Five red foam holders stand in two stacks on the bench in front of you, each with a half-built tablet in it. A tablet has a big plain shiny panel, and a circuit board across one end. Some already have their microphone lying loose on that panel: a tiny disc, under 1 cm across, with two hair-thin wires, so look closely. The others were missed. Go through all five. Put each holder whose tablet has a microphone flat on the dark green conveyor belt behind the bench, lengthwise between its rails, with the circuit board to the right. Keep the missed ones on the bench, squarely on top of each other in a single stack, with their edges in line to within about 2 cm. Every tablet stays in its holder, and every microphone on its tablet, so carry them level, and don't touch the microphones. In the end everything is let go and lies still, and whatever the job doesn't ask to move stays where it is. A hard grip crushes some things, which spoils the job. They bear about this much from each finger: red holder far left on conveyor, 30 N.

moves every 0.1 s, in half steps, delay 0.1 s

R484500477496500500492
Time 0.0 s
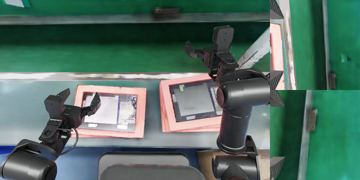C572 R558677361489557582599500513108e568670237 L441681311513556582599499485108e418668182

R468498452492500499492
R460494447492500499484
R463494453492500499484
R469496462494498500484
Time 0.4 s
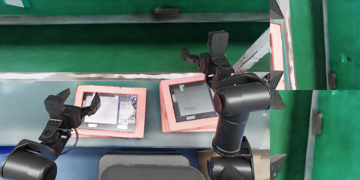C572 R551676351489561579599500513093e567670236 L441681311513556582599499485108e418668182

R483500465492500499484e558488504
R489498465492502499484e549488507
R481496459492502499484
R477500456492500499484
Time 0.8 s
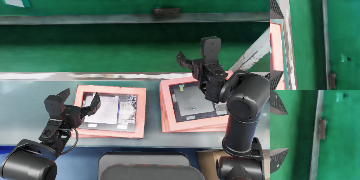C572 R546676343490565575599500513073e572669236 L441681311513556582599499485108e418668182

R471502454492500499484
R466508448490500499484
R458512443488498499487e499504492
R456512441488498499492e513502487
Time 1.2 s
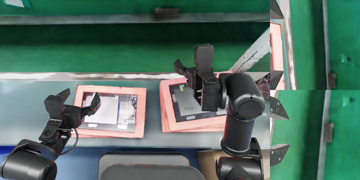C572 R539676333491570571599500513054e572669235 L441681311513556582599499485108e418668182

R458514439488498499500
R467512454492498499500
R469510456492498499500e592468499
R466510448492500497500e623444515
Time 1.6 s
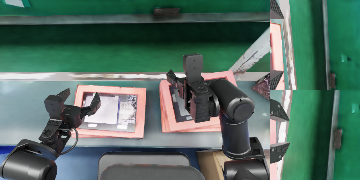C572 R532678323490575566599502512051e581666234 L441681311513556582599499485108e418668182

R466514440492498495500
R464514444492496495500
R475508464494496496500e559442536
R484504471496496496500
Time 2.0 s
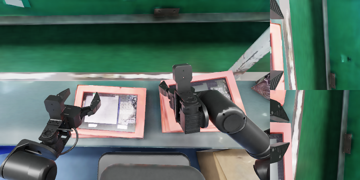C572 R526681313492579561599500513051e598655239 L441681311513556582599499485108e418668182

R482504473
R484504475498498498500
R487504481496500498500e523456534
R491502487e516462531
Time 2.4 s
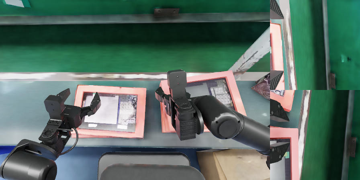C572 R522682308492581558599501513051e603649244 L441681311513556582599499485108e418668182

R493500490
R493500488
R493500488498498498500
R493500488e508470526
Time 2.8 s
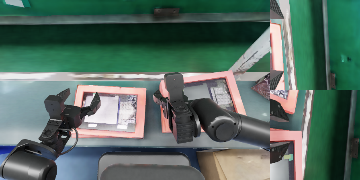C572 R521683305492582557599500514051e605644248 L441681311513556582599499485108e418668182

R493500492
R496500494
Re502490506
hold
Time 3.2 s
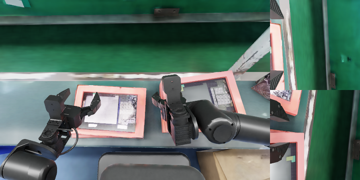C572 R520683304492582557599500514051e605641251 L441681311513556582599499485108e418668182

hold
hold
hold
R506518496498502500500
R511536491
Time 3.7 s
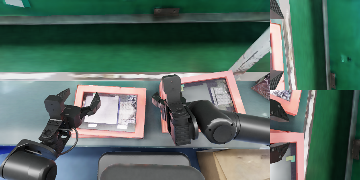C572 R520683304492581558599500514051e606640250 L441681311513556582599499485108e418668182

R511548489
R508548493
R506536496
R506526498e506494498
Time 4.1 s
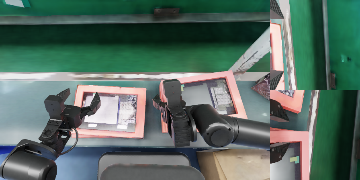C572 R521691303492582557599500514051e607641248 L441681311513556582599499485108e418668182

R502516500e506490504
R502510502
R502506502500500500492
R502504502500500500492
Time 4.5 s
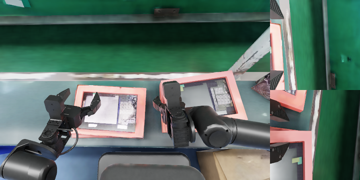C572 R521693303492582557599500513049e608641248 L441681311513556582599499485108e418668182

R502504502500500500484
R500502500500500500484
R498502498500500500484
R496502498500500502484
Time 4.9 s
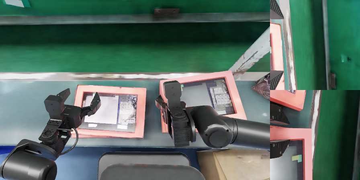C572 R522693303493582557599499513032e608641248 L441681311513556582599499485108e418668182

R496502496500500502484
R498500496498500500484
R498498496498500500492
R498498498500498500492
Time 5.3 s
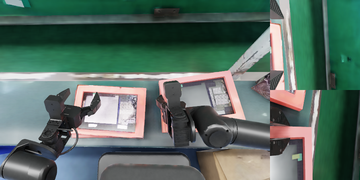C572 R522693303493582557599500513028e608640248 L441681311513556582599499485108e418668182

R500492498500500500492e505486510
R500484498e505482514
R500466502
R505452508
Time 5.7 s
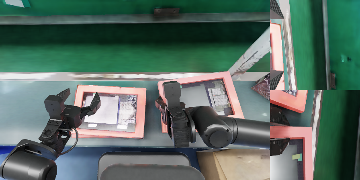C572 R521692301492583555599501514028e608639250 L441681311513556582599499485108e418668182

R507462514
R505480512
R507492508
R507492508
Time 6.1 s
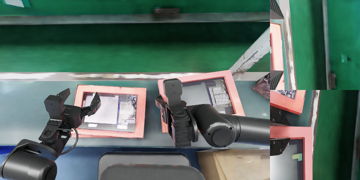C572 R521688302492583556599501513028e608637251 L441681311513556582599499485108e418668182

R507492508
R507492508
R507494508
R504496506
R502498504
hold
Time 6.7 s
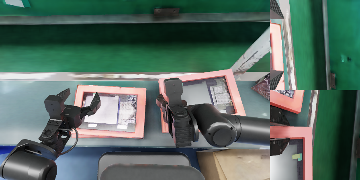C572 R521687303492582557599500513028e607637252 L441681311513556582599499485108e418668182

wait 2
R483498521
R465496543500504500490
R458494559
R460496563500504502490
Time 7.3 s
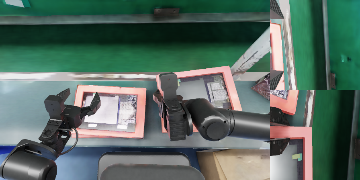C572 R516686310494582557599500511028e602638256 L441681311513556582599499485108e418668182

R467494567
R469496566500504500490e461480547
R475496570e465474545
R479496572502504500490
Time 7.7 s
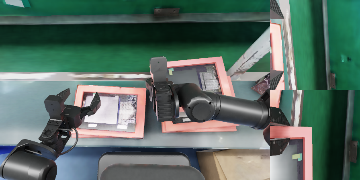C572 R511686323495582557600500509028e594637264 L441681311513556582599499485108e418668182

R483498571
R483500569500504500490
R485498571
R483500571500504500490
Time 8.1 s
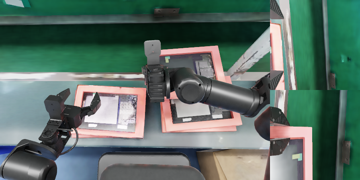C572 R508686338497582558600500506028e588633271 L441681311513556582599499485108e418668182

R487500573e464472533
R487500573498504502490e464470531
R491498575500506500490
R489502573
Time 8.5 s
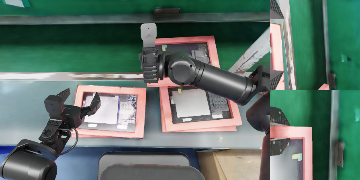C572 R506686353498582557600500503028e580629276 L441681311513556582599499485108e418668182

R487504571
R489510571500504500490
R489518569
R488522563500504498490
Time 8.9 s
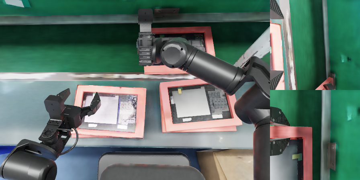C572 R503688367499582557600501501028e570626280 L441681311513556582599499485108e418668182

R490534557
R488544553500504500490
R491550545
R494550534
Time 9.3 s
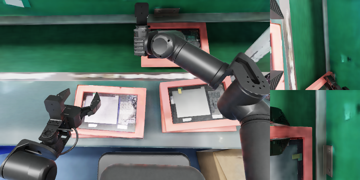C572 R501696378500582557600501499028e558625282 L441681311513556582599499485108e418668182

R496552526
R497544512
R500536502
R500526500
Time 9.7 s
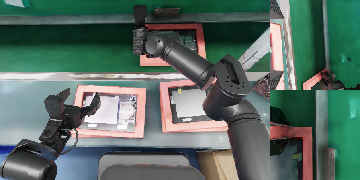C572 R500704381500582557600500499028e550625282 L441681311513556582599499485108e418668182

R500522498
R498516498
R498514498
R498512498500502500518
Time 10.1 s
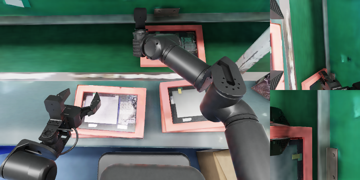C572 R500707381501582557600500499028e548626281 L441681311513556582599499485108e418668182

R498510498500502500518
R498508496500500500515
R500506496500500500506
R500502496
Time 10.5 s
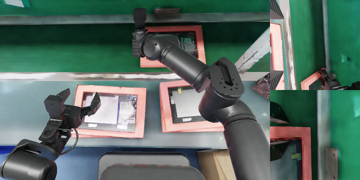C572 R500707382502582558600499498045e548626281 L441681311513556582599499485108e418668182

R500498496
R498476496
R498454498
R496446502
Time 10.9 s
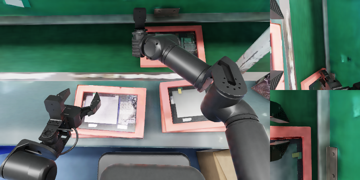C572 R500703381502582557600499498045e550625282 L441681311513556582599499485108e418668182

R498452502
R498474500
R498490500
hold
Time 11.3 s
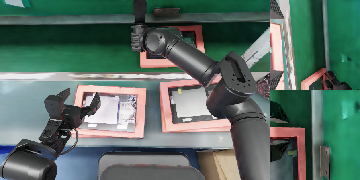C572 R500697381502581558600499498045e552623283 L441681311513556582599499485108e417668182

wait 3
L505500490498510500492
L511500481496520500492
L510502473494528504484
L514502467492532505484e416458500
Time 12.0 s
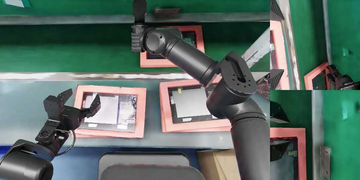C572 R500697381502582558600500498045e553623283 L443681307524558578596498471100e410665182

L512504465492534505484e410450500
L506506466492534507484
L511508463490534507484
L514506465492534507484
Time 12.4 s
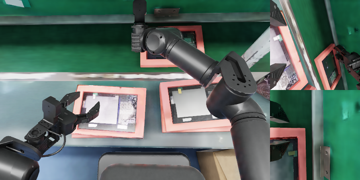C572 R500697381502582558600500498045e553623283 L447681299541564565585498448080e395655182

L514506465492534507484
L511508463493534509484e435438519
L512508465495536508484e437436523
L513510463492536507484
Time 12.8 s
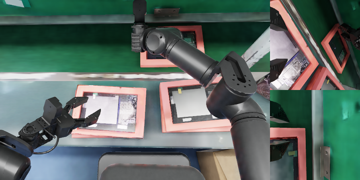C572 R500697381501582558600500498045e553623283 L451682292554568550569499427060e383645186

L513510463493534509486
L514510465495534508491
L516510465497536508495
L516512465497536508500
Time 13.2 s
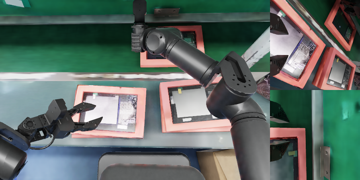C572 R500697381501582558600500498045e553623283 L455684284560573532548500412047e374635193

L515512463497536508500
L515514463497536508500
L517514463497536508500
L515514463497534508500
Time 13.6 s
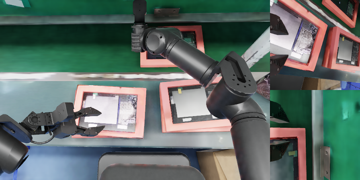C572 R500697381501582558600500498045e553623283 L459686277562577515523500403047e369628200

L508510477498520506500
L507508481498516506500
L509508479498520506500e488472535
L509506481500518504500
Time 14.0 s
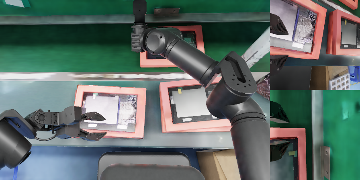C572 R500697381501582558600500498045e553623283 L461687272560580505507500400047e367623207

L507506483498514504500
L503506488498508502500
L503504492500510502500
L505504488500512502500
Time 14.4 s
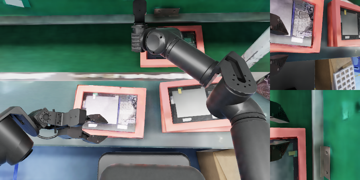C572 R500697381501582558600500498045e553623283 L462688270559581500499500400047e365619212

L505504488500512504500
L503504490500510502500
L504502494500506500500
Le499492508
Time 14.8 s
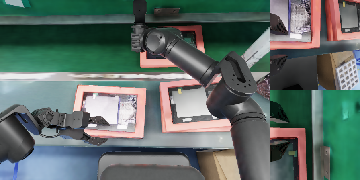C572 R500697381502582558600500498045e553623283 L463688268558582496493500400047e365617215

hold
hold
hold
hold
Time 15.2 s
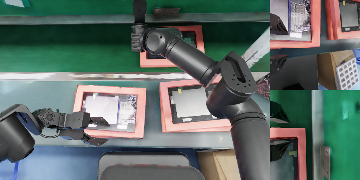C572 R500697381502582558600500498045e553623283 L463689267558582496492500400047e365616217

L500520502
L500540502
L498548496
L498544494
L498532494
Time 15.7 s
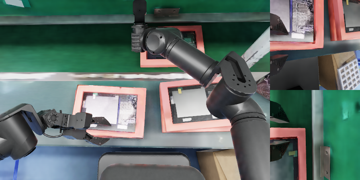C572 R500697381502582558600500498045e553623283 L463696268558582497492501400047e365614220

L498522494
L500514496
L500512496
L500508498498500502492
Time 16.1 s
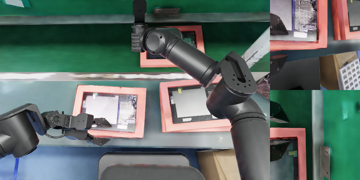C572 R500697381502582558600500498045e553623283 L463699268558582496492501400047e365612223

L500504498498500502492
L498502498500500500484
L500502498500500500484
L500500498500500500484
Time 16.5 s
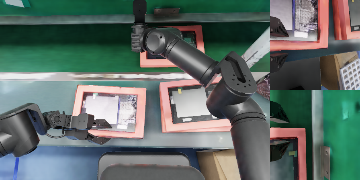C572 R500697381502582558600500498045e553623283 L463700268557582496493500400032e365611224

L500500498500500500484
L500500498500500500484
L502498500500500500486
L500496502500500500488
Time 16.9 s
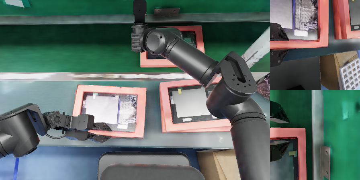C572 R500697381502582558600500498045e553623283 L463700267557582495492500400019e365612224

L500496502500500500492
L500490502500500500492
L500484502502500500492
L502468502
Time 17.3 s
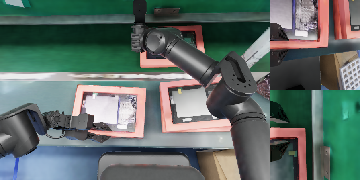C572 R500697381502582558600500498045e553623283 L462699267557582495493499400019e365612222

L504452504
L506464506
L504484506
L502496502
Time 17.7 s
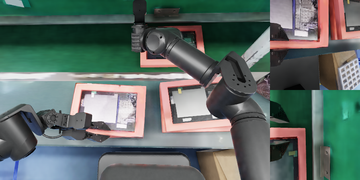C572 R500697381502582558600500498045e553623283 L463694267557582496493500400019e365615218

L502496502
L502496502
L502496502
L502496502
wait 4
L474498500
L446496502
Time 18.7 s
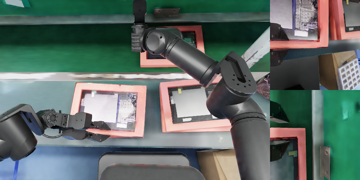C572 R500697381502582558600500498045e553623283 L461692267557582495491500400019e365617215

L430500507498494500490
L426500507498494500490
L426500505
L424500505
